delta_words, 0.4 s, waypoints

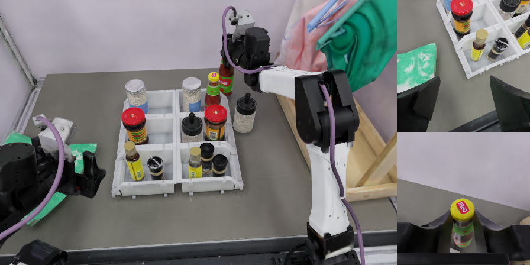R 95 570 830, -34 16 93, 94 -1 34, 33. L -253 564 377, 29 41 86, 95 0 -32, 81. Camera 765, 0 76 65, 100 0 0

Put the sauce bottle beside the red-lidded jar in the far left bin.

R left 20 up 58 away 1 tipaway 4 cw 2 tipleft 2 close 33 L right 0 tipaway 0 open 1
